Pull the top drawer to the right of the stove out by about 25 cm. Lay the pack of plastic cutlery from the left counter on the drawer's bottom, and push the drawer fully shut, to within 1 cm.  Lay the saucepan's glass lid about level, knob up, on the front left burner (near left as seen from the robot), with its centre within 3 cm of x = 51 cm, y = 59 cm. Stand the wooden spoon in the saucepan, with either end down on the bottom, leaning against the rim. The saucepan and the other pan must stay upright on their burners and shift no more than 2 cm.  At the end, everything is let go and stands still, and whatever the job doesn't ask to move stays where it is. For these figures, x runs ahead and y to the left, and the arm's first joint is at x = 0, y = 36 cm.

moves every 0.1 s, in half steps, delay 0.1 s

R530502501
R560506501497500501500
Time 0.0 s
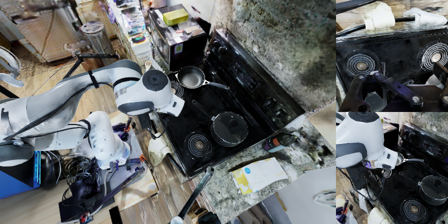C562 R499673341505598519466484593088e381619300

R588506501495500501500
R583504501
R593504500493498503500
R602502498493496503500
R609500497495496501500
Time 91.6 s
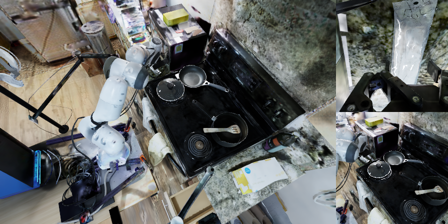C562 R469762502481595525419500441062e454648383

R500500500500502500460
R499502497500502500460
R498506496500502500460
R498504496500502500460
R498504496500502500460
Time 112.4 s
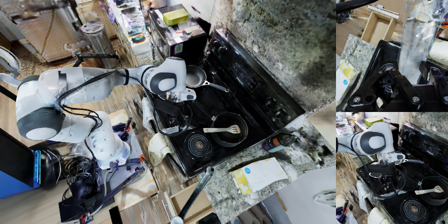C562 R515690326504585447427539557045e404607315

R501502505
R501502505
R502502504
R502502504
hold
hold
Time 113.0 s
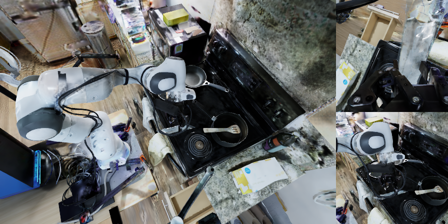C562 R515690326504585447427539556045e405607314

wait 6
R503498499
R503496499
R496502472499500497490
R490508443499500495490
R482514417498500492490
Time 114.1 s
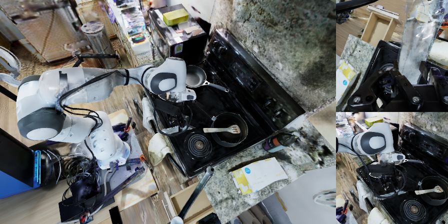C562 R515690325504585447427539556045e405607314

R478516427500500493490
R476520423501498491490
R475522420502496489490
R474526410500496488490
R477524428502494489490
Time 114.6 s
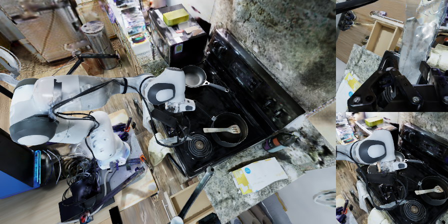C562 R513692311504583444431542558045e400609311

R476526427502494492490
R478528424501494491490
R478532412501494491490
R481528430501492494490
R479532429501494494490
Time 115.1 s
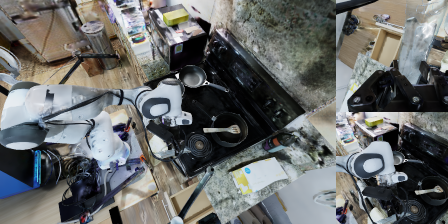C562 R510696295505581442434546559045e393611310

R480532428500494493490
R481538419500496493490
R482532436501494494490
R482536436501496494490
R484538432500496496490
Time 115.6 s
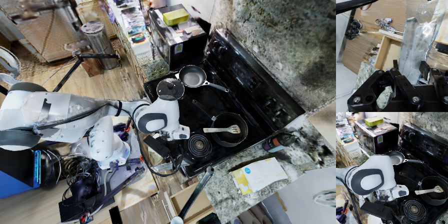C562 R507701282505580440436549560045e390612310

R483544423499498495490
R486540441
R488546442499500497490
R492552439499500497490
R495560430498504496490
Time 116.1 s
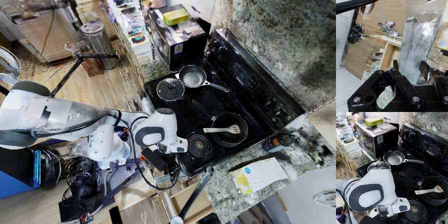C562 R505706269505578438438551560045e390612311

R496554444
R498560445501506498490
R501566447500506500490
R505572438498508499490
R506558450
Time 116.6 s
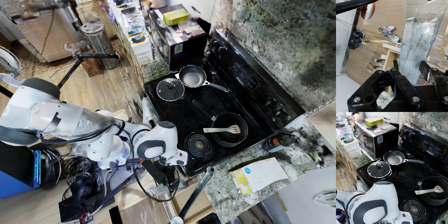C562 R504714257502577436441553561045e397609312

R511562451500506500490
R516566449502508501490
R518574446502508501490
R521584445503510502490
R526592445505508503490
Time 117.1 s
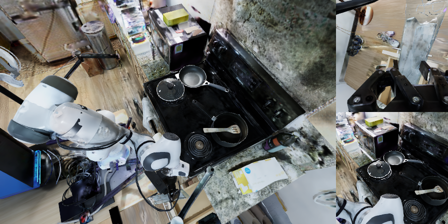C562 R504725248496575434444553564045e413606312

R526588453506508501490
R531592456509506501490
R533594459509504501490
R531582467510504499490
R534588474514502499490
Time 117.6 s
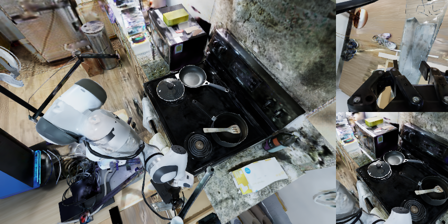C562 R508739239491577437446550568045e434607310

R540592480518502497490
R533578487518502497490
R540580491523500497490
R547584495527496498490
R538566499523496497490
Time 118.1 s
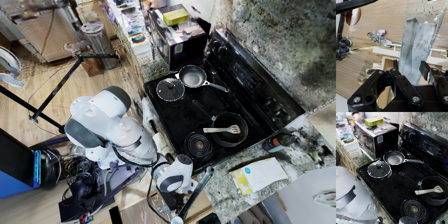C562 R513752236490581442447545572045e452612309

R546568504525492496490
R556572512531490495490
R568574522537490492490
R575574523538490490490
R581564528539490489490
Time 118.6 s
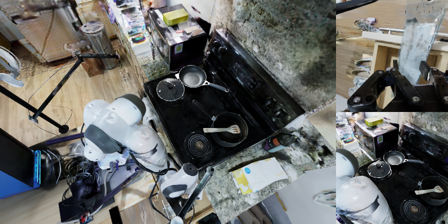C562 R522763237492589455446534577045e463619305

R585556530538490488490
R588542532537492485490
R590534533536494482490
R590528533538498479490
R589524530540502475490
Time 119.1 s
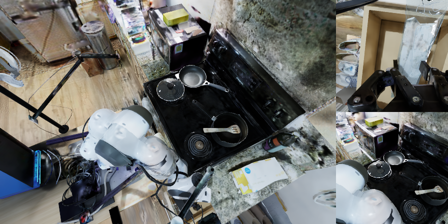C562 R536772243498597475445520581045e469625297

R577528520542506472490
R566534511544510468490
R543544498542512465490
R529550487539512462490
R516550481531512467490
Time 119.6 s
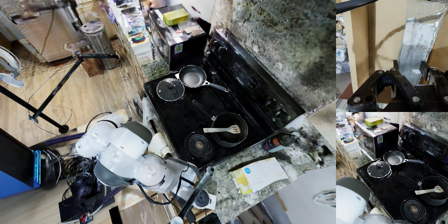C562 R547779248511599500451506587045e468631283

R511546481524510472490
R514536485516508477490
R518530490510506480490
R518524492506504482490
R516522493505502484490
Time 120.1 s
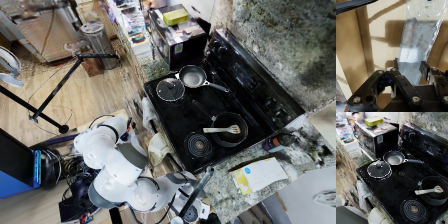C562 R546789245522597512457499590045e463640268

R514512492503502488490
R511504493502502489490
R509498493501502491490
R509496493501502491490
R508496495501502491516
